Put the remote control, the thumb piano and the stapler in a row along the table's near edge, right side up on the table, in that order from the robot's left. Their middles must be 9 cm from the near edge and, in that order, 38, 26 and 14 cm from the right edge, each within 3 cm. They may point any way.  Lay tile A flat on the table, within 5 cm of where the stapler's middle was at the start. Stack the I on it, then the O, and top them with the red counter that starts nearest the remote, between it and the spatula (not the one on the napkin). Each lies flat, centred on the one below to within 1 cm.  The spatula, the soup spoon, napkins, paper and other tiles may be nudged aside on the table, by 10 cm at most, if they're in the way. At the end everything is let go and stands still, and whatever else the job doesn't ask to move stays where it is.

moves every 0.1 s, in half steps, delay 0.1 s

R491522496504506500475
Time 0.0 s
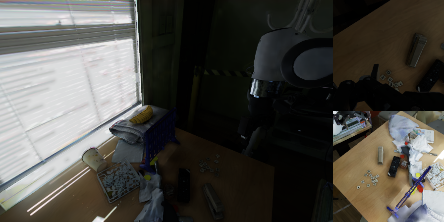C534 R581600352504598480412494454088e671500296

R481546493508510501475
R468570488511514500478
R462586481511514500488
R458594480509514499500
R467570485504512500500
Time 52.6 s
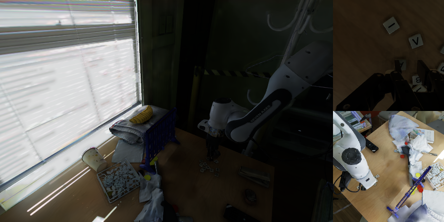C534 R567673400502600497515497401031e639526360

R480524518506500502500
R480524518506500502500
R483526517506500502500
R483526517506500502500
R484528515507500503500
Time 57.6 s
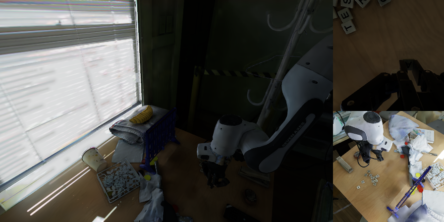C534 R557667354499600498560499420017e635516346

R509506437505462498490
R511510449504466500490
R511520466503476499490
R511528483501486498490
R509532493500494500490
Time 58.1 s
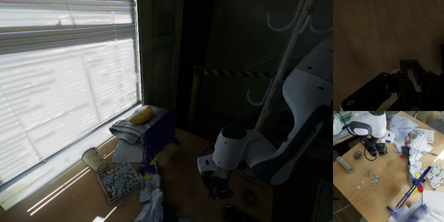C534 R557669344500600500573500432017e632516344

R506528496
R503524497
R501520498
R496518500
R495512502
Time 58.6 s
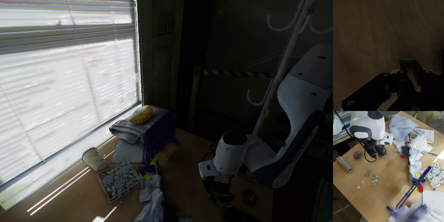C534 R559674343500600499575499433017e630519346

R493510502
R493508502
R495506502
R496506500
R496502500
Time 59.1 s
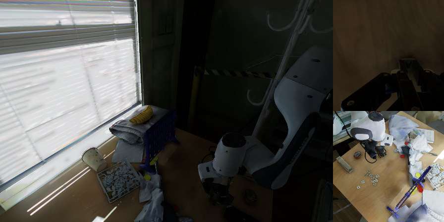C534 R559677343500600499575499433017e628520347

R496500500
R495498502
R495498502
R497498503
hold
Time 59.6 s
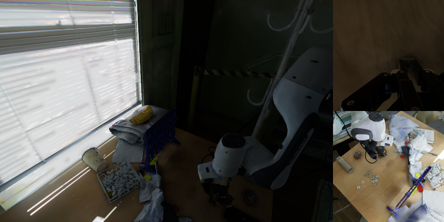C534 R558677343500600500575500433017e628521347

hold
hold
hold
R500498500501500498515
R500496500501500498515
R500478500501500498515
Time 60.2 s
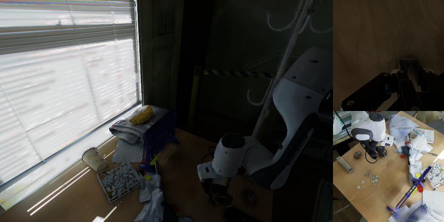C534 R558677343500600500575500433025e628520346

R503462499501500498506
R509430516
R521402534
R540410564501500496500
R559432582502502494500
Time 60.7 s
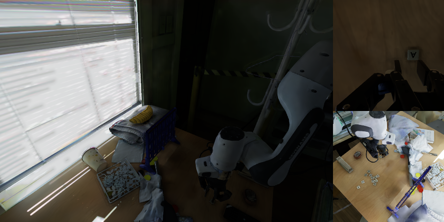C534 R555669345498600499574501433031e631518345

R569458588502502494500
R562480557498500493500
R555490553496500492500
R552494556496500494500
R551492568496502494500
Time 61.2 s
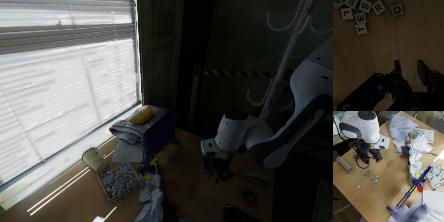C534 R561663361498600501572502431031e640513344

R542492554
R541492562
R539492568498502495500
R541494579497502497500
R534496562495502496500
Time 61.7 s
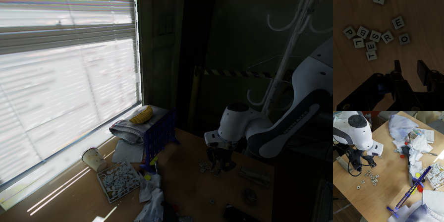C534 R568662376499600502570503429031e644513346

R535498565495502496500
R535500567493502495500
R536502575493502497500
R528502557493502497500
R528506562492502499500
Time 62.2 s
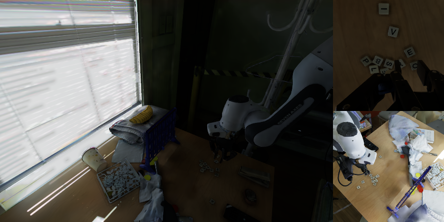C534 R573661388499600504569503427031e647514349

R527506559490502498500
R527506559490502498500
R525506554492502499500
R518506539492500499500
R515512527492500499500
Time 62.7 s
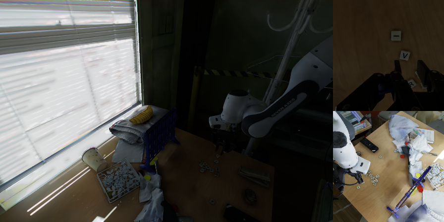C534 R578661401500600504567503426031e650516353

R514514520492498499500
R514516518493498497500
R513516518493498497500
R513514518493498497500
R511514517493498497500
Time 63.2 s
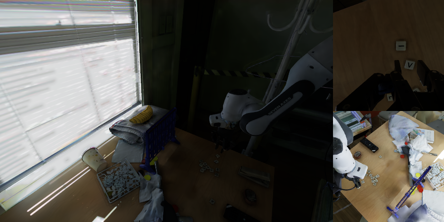C534 R579663405499600503566502425031e650518356

R511514515494498498500
R511514515494498498500
R511510511494496498500
R509508505494496498500
R507506503494496498500
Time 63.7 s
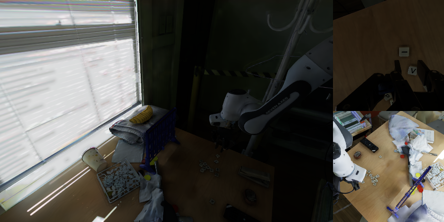C534 R580664408499600502565502424031e651519357

R508504501494496498500
R508504501494496498500e497502501
R509504499494496498500e497502501
R507502498
R501502496
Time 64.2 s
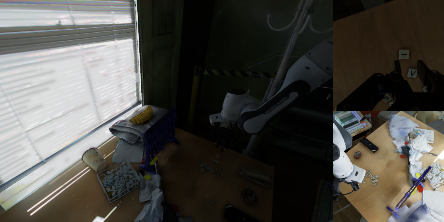C534 R581665408500600501566500425031e651520358

R497500497
R497500497
R497500497
hold
hold
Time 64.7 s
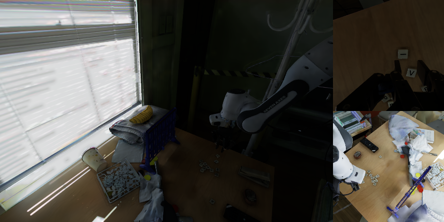C534 R581665408500600499567499425031e650520358

hold
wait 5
R499512502
R499528504
R496542505
R492548505
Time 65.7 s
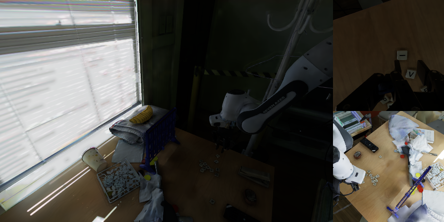C534 R582666408501600499566498425031e650521359

R489544507
R488540508
R490534509505502504500
R490524509505502504500
R491520507505502504500
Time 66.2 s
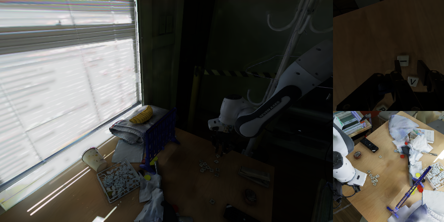C534 R582673408502600497567497426031e648524362

R489518507505502504500
R489516507507500505500
R489516507507500505500
R490512505505502504500
R492510505505502504500
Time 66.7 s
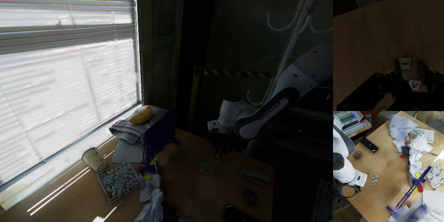C534 R582675408502600498567497426031e647526363

R491508507505502504500
R491508507505502504500
R492510505505502504500
R492510504505500504500
R493512502505500504500
R494512500505500504500
R493510502505502504500
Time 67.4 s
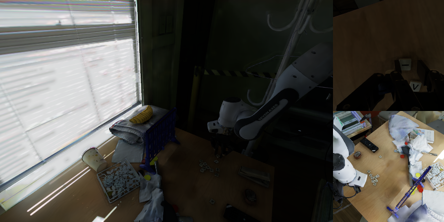C534 R582676408502600498567497426031e647526364

R493508502505502504500
R493506502505502504500
R492506504504502506500
R492506504504502506500
R496506500
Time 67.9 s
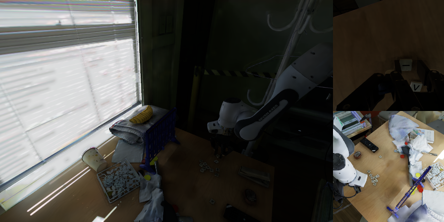C534 R581676408502600499567498425031e646527364

R499504497
hold
hold
R503498497
R505498498
